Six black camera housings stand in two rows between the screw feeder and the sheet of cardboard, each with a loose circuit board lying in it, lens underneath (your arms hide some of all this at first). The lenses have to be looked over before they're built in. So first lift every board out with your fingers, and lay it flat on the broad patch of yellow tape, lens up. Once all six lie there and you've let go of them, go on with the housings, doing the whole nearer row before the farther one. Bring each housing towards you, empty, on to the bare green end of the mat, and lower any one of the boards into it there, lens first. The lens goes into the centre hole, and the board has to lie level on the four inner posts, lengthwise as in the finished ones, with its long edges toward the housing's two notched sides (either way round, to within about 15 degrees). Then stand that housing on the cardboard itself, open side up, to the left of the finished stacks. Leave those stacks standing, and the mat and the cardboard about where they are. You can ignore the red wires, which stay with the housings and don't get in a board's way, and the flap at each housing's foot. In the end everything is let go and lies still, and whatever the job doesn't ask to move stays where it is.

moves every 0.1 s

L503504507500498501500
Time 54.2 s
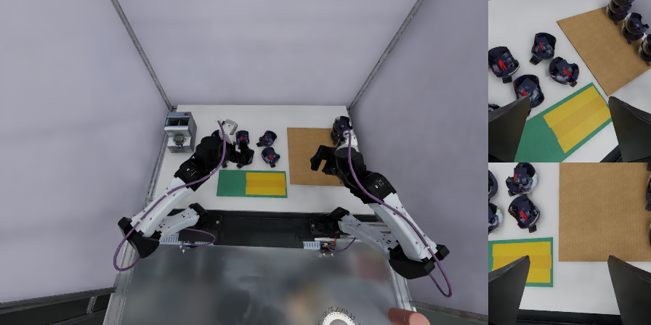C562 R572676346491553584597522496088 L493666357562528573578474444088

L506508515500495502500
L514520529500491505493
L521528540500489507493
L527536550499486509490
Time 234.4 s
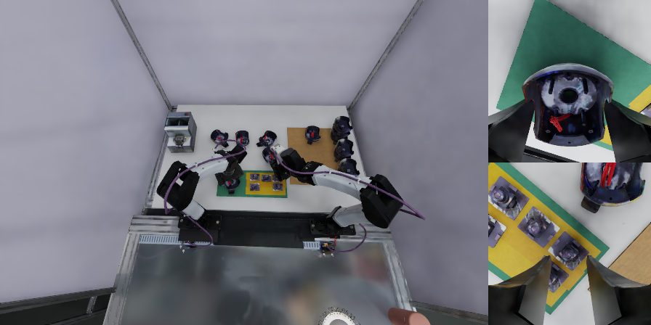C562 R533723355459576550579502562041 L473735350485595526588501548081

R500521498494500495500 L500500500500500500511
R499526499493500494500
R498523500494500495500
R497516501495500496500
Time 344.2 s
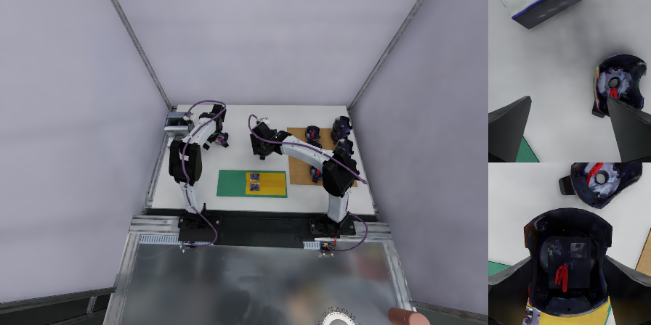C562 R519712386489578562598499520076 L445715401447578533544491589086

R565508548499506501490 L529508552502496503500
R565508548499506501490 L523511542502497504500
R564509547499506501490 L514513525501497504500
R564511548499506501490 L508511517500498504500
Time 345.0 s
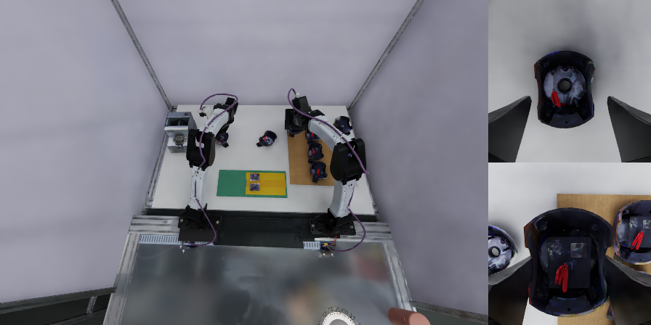C562 R561711417503576565600499496076 L454723418447578533542491590086

R520546523 L498495501501499504500
R506552516500498502490 L498495499501499504500
R498551509500497502490 L497495499501499504500
R497552502499497502490 L497496499501499504500
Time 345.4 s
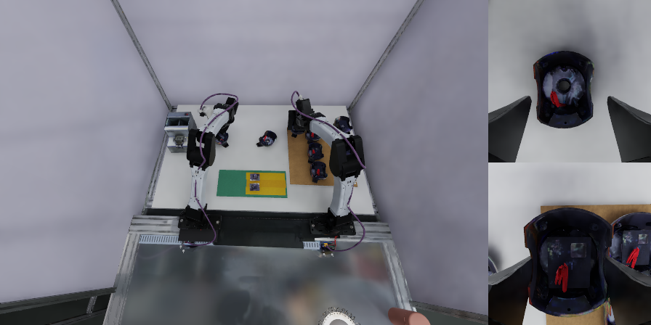C562 R565720421504575565600499494076 L454723418446577533542491590086

R498545500497497502490 L498496500501499503500
R498539499497497501490 L498497500
R499531500497498501490 L499497500
R500528498497498501490
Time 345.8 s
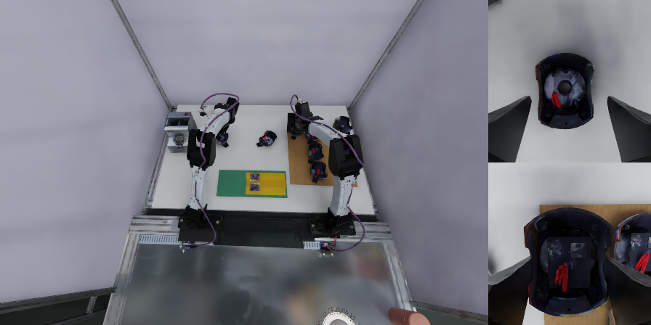C562 R564724422503575566600500495076 L454722418444576533542491591086

R500527497497498501490
R500528496496498501490
R500533496495498500490
R500536496494498500490
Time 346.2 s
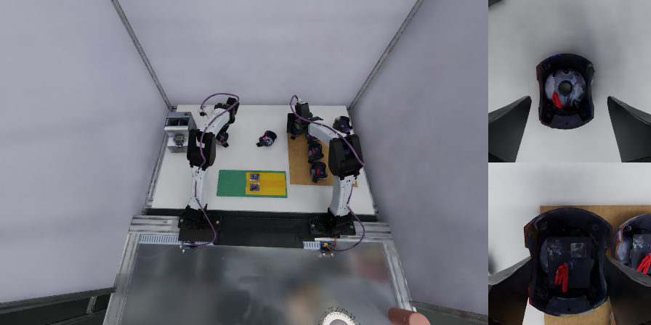C562 R564725422503575566600500495076 L454722418444576533541491591086

R500536496493498500490
R501532496494498500490
R501524496496499500490
R501518497497499501490
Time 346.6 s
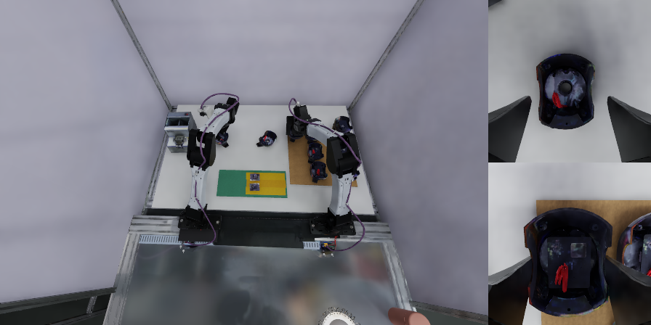C562 R564730421503577564600499496076 L454722418444576533541491591086

R501516498
R501516497497499501490
R501516497497499500490
R502516497497499500490
R502516497497499500490
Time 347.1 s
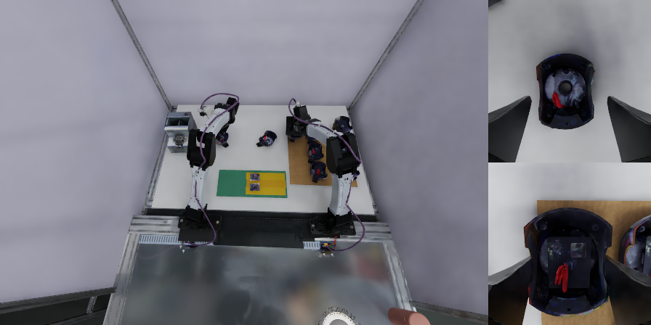C562 R564731421503577563600500496076 L454722418444576533541491591086

R502513497
R501507498
hold
R499497501
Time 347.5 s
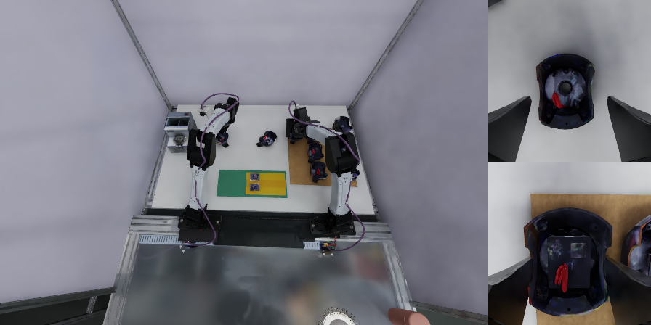C562 R564735420502579561600500497076 L454722418444576533541491591086

R500497501
R500497500
R500498500
R500497500
R500498500
R500498500
R500498500
R500498500
R500498500
R500498500
R500498500
R500498500
R500498500
R500498500
R500498500500501500514 L501506500499500500500
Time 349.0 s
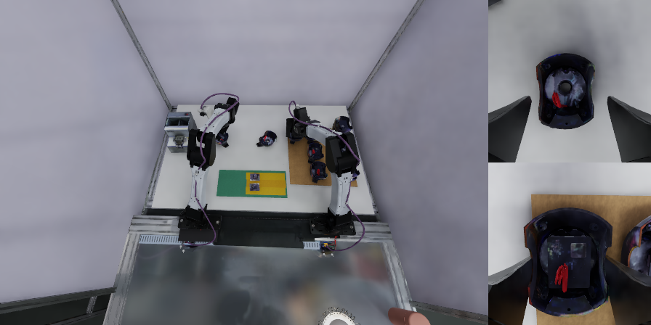C562 R564735421502579561600500497076 L454722418444576533541491591086

R500498500500500500513 L501512499497500501500
R500498500500500500512 L501520499496500501500
L501527498494500502500
L500528497494500502500
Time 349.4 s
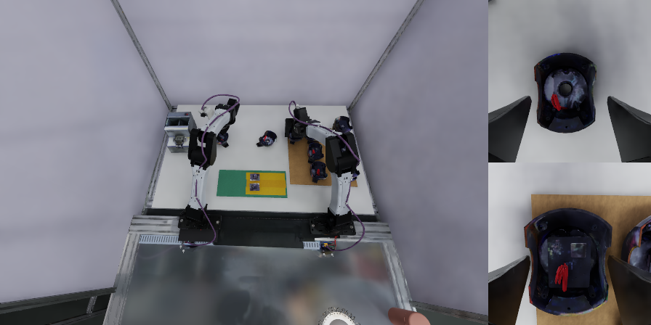C562 R564735421502579561600500497087 L454726418443576531542494591086

L500524498495500502500
L500516499497500501500
L500511500
L501508500
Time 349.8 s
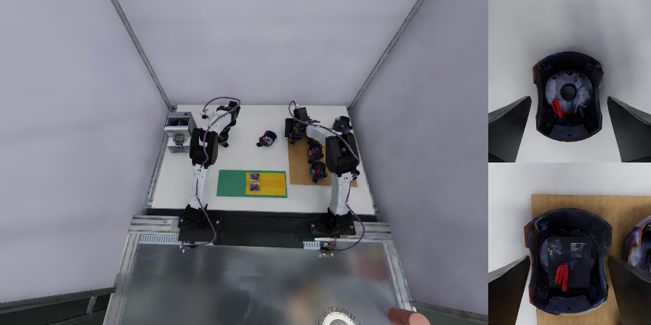C562 R564735421502579561600500497087 L454730418443577529542497591086

L501507500
L500507499
L500507499
L500507499
L500507499
L500511499497500501500
